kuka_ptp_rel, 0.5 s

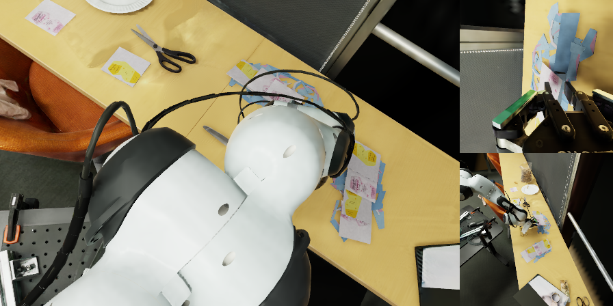R joints -52 51 11 -94 147 159 103, 572 -499 37, 74 -36 -56, -51 24 -83, 29. Camera 156 -197 852, 34 -16 -93, -5 -99 15

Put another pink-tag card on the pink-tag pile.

PTP_REL {A1 0.12, A2 1.32, A3 0.52, A4 2.42, A5 -0.65, A6 1.25, A7 0.52}
GRIP(29.4)
